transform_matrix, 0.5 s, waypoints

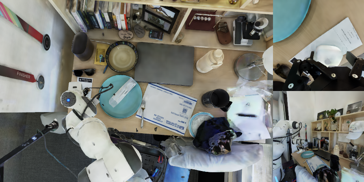R 392 437 23, 5 11 -99, -85 52 1, 88. Camera 392 91 1285, 9 2 -100, 22 -97 0
matrix: -0.519 -0.853 0.051 0.392 -0.847 0.521 0.105 0.437 -0.117 0.011 -0.993 0.023; gripper: 0.088

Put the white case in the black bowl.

matrix: -0.511 -0.857 0.072 0.400 -0.849 0.516 0.114 0.445 -0.135 -0.003 -0.991 0.016
